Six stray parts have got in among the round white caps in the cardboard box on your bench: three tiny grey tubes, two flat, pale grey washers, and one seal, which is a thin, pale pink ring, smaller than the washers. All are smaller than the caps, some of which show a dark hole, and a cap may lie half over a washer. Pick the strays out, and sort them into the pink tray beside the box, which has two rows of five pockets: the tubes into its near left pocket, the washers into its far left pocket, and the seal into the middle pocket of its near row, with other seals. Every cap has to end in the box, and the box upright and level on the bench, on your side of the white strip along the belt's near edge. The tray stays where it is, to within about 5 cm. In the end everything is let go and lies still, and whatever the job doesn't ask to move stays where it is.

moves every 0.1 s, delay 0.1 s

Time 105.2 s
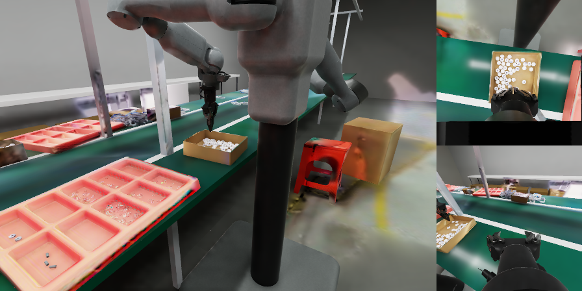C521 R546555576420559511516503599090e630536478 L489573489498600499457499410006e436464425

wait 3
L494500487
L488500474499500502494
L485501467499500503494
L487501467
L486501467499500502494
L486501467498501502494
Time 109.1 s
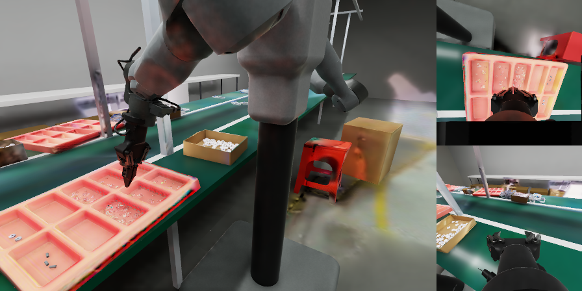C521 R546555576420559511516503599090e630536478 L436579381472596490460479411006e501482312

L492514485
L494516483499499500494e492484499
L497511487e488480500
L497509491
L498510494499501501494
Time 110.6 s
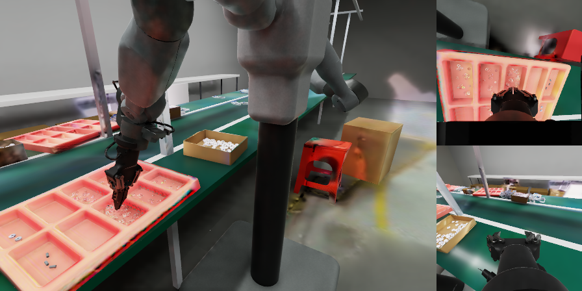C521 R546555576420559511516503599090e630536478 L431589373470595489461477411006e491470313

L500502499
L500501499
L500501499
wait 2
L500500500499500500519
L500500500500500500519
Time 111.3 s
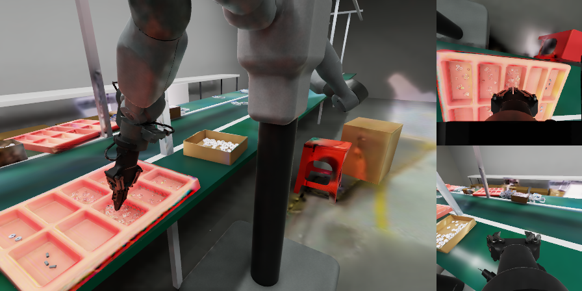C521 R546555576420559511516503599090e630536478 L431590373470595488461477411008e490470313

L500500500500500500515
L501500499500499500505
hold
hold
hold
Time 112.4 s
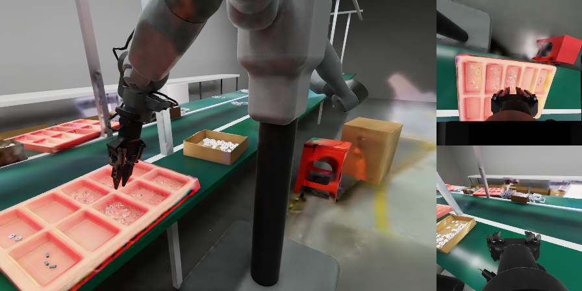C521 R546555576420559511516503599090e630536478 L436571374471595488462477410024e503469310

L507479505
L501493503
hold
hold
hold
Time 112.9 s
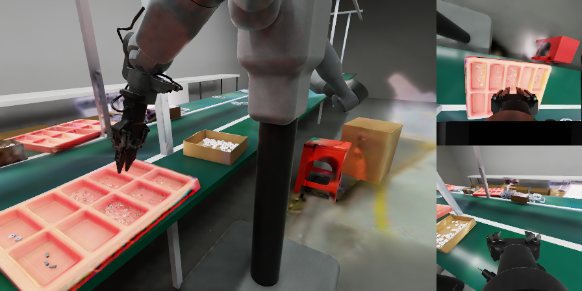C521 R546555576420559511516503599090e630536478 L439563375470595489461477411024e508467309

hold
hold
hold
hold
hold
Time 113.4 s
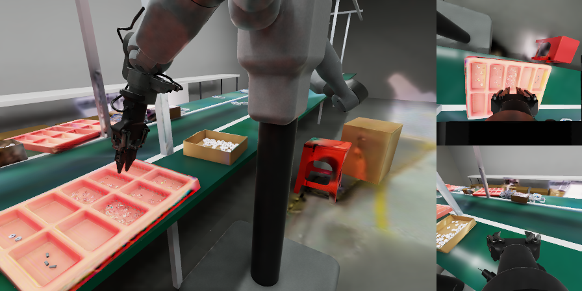C521 R546555576420559511516503599090e630536478 L439563375470595489461477411024e508467309

hold
hold
hold
hold
hold
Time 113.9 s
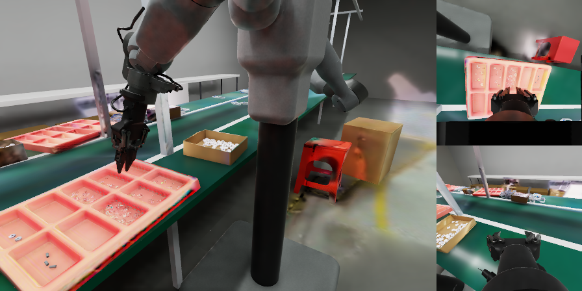C521 R546555576420559511516503599090e630536478 L439563375470595489461477411024e508467309

done
